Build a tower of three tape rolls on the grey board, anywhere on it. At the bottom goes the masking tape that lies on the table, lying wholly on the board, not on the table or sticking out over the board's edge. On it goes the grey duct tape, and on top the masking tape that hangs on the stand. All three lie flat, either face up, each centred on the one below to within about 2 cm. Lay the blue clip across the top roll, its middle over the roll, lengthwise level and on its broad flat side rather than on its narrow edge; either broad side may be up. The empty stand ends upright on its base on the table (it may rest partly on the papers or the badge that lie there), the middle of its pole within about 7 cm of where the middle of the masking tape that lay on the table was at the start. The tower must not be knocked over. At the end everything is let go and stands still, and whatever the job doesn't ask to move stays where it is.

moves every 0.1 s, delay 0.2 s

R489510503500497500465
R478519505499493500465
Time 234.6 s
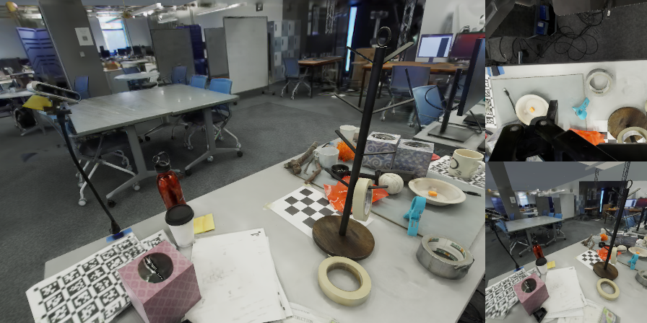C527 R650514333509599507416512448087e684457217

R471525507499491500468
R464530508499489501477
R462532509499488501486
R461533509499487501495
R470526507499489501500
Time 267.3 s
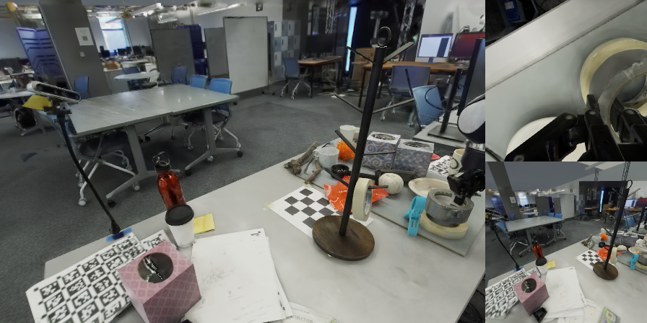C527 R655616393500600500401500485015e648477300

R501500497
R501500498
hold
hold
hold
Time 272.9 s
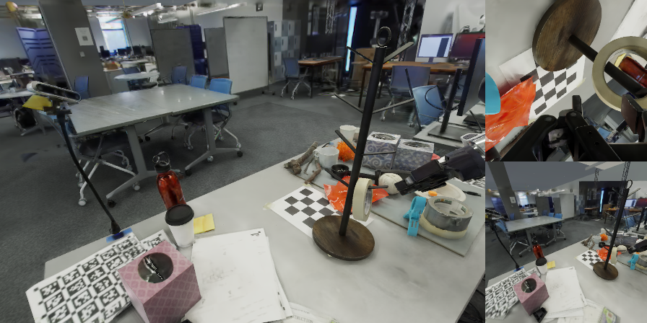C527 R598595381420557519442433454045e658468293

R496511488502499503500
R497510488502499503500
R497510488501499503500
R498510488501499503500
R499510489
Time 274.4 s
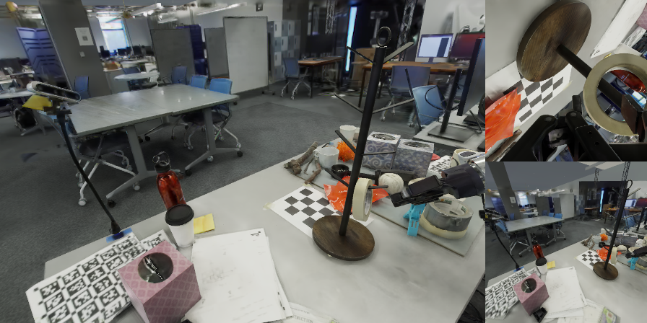C527 R594600376415549519448430451045e659471297

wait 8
R491503505501499500500
R481507510
R471512515
R464518520
R467521519
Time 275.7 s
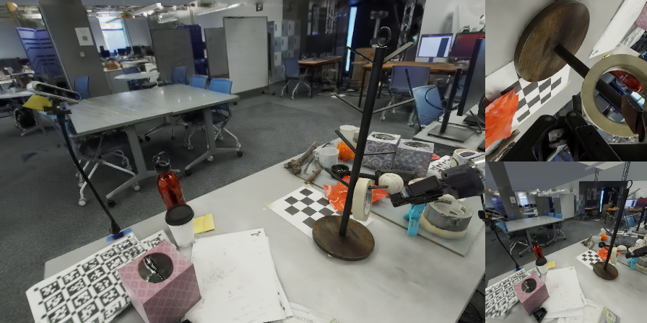C527 R590599377415548519449430450045e658472298

R472523517
R480521515
R486518513
R491515511
R493513509
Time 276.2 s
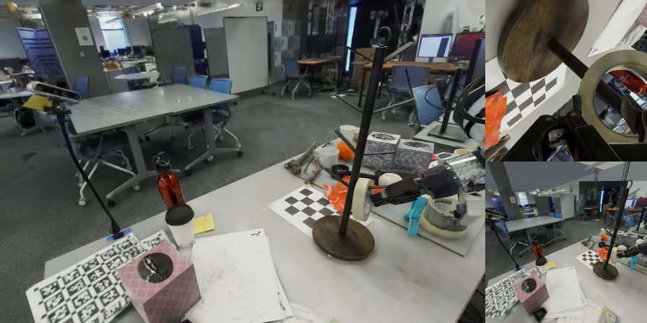C527 R582603380414548519450430449045e655476301

R494511508
R494511506
R494511506
R495511505
R495511505499500499460
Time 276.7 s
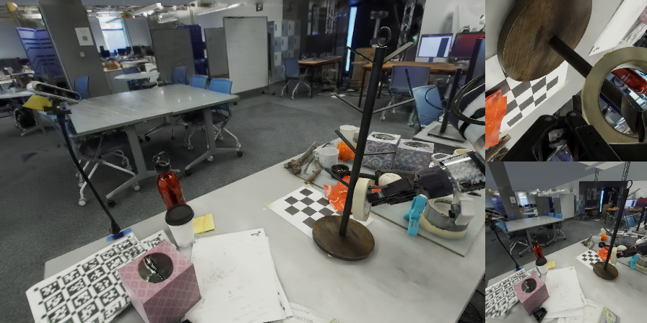C527 R581603382414548519449430449045e654477302

R496510504499500499460
R497508503499500500460
R499504502499500500467
R501501502499500500476
R502498501499500500480
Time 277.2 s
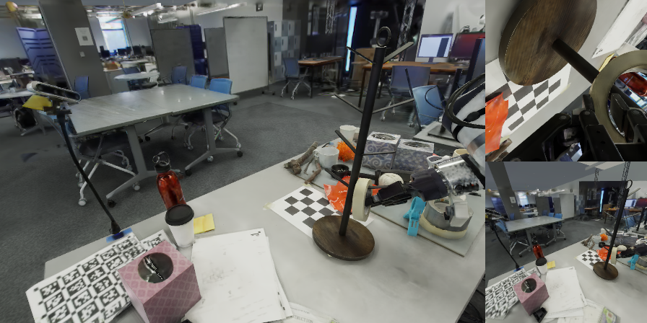C527 R580606382415549519449430449021e654479303

R502497501499501500480
R502498500499500500480
R502498500
R502498500
R501498498
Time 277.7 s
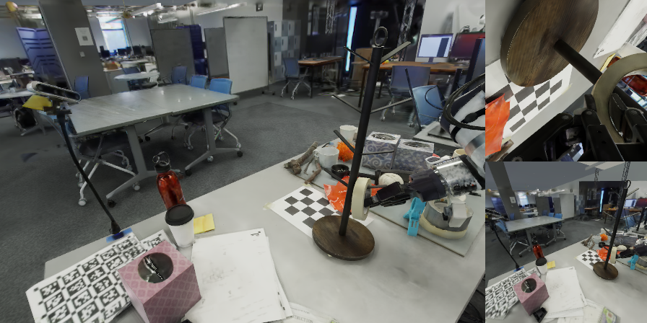C527 R580606383415549519449430450020e653479304

R500498498
R504491494
R509484490
R520473481
R529464470
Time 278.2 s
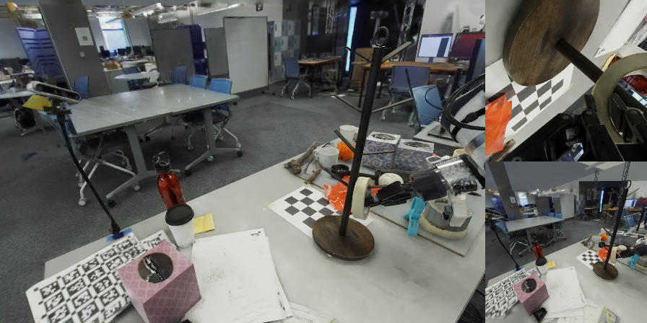C527 R581605383415550519448430451020e654477302

R538457460
R545454453500499500490
R546463463499495493490
R544473474499490487490
R539481487498487482490
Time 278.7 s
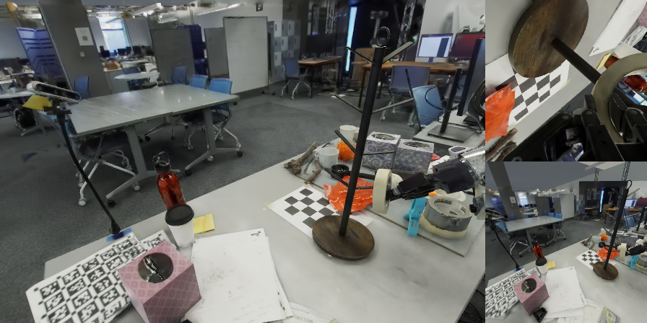C527 R595595376417554517446433450020e657469293

R534489496498486479490
R533495502498486477490
R531498507498486476490
R530499510498486476490
R530500512498486476490
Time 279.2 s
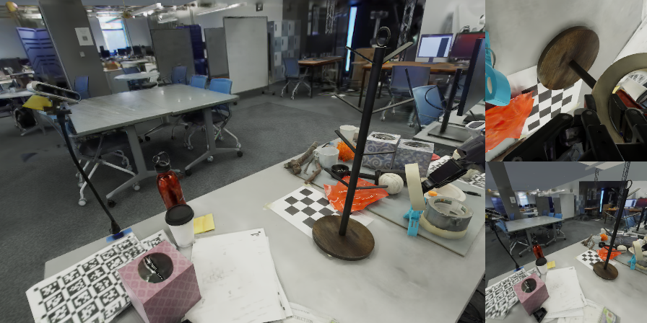C527 R609592375431573502440445442020e659464287

R530500513498486477490
R529502513498486477490
R528504513497485478490
R527508514496485478490
R527511517495485478490
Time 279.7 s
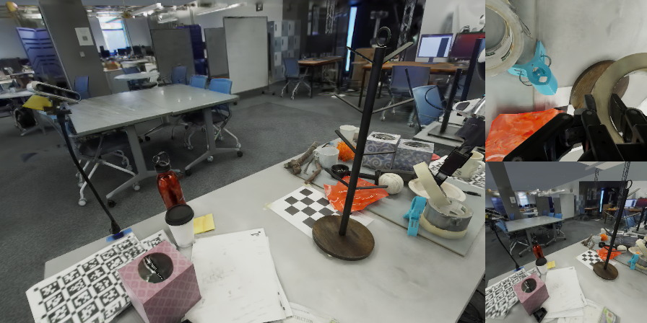C527 R621590380459591492436464432020e657465287

R526513519495485478490
R525515521494485477490
R525516522494485477490
R524517523494485477490
R524517524494484477490
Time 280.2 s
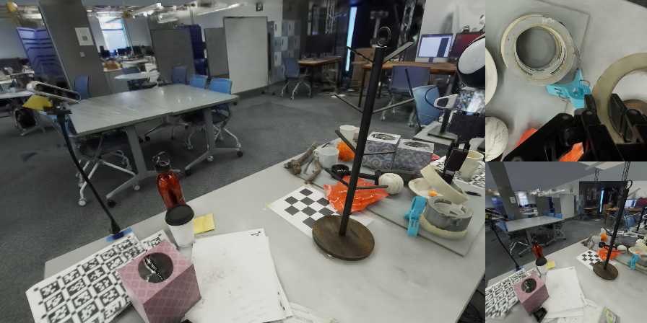C527 R633592386490598484440481422020e652469293

R525517524494484477490
R525517524494485477490
R525517524494485476490
R524517524495485477490
R517514518495489483490
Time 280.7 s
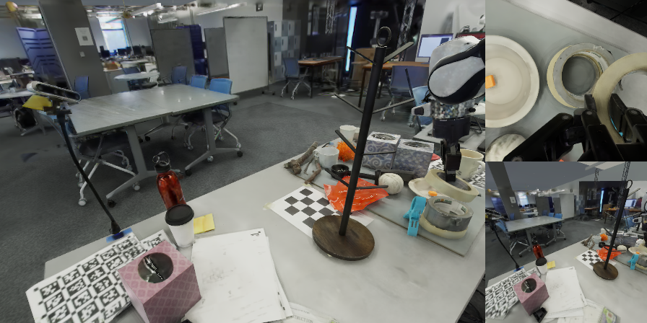C527 R644596395526595482453496412020e645479301

R511518513496492488490
R508520508496495492490
R507521505496496494490
R506520502496496495490
R505518501496496496490
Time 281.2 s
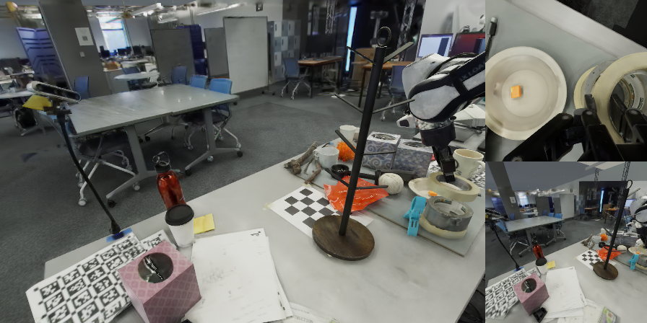C527 R648601400540590483459501409020e640486305

R503516500496497496490
R503515500496497497490
R503515500496497497490
R503515500496497497490
R502513499497498497490
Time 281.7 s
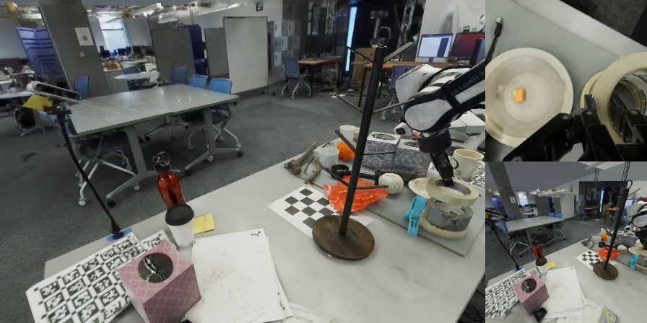C527 R649605402545588484462502408020e639490308

R501510498497498498490
R500508497497498499490
R500506496497499499490
R500506496497499500490
R500506496497499500490
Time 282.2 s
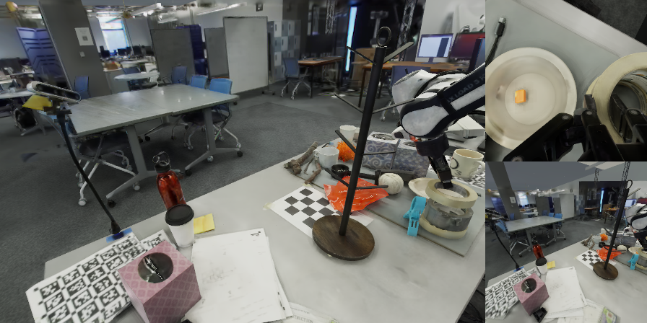C527 R650607402546587484463503407020e638492308

R500506496497499500490
R500505497497499500490
R499503499
hold
R498499500
hold
